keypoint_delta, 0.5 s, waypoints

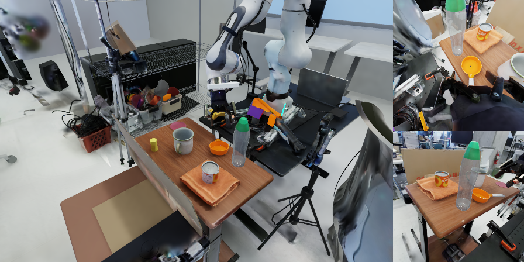R 118 538 800, 11 73 -68, -99 2 -14, 88. Camera 642, 0 58 81, 100 0 0

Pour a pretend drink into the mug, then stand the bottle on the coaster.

R507462451545437485547435439
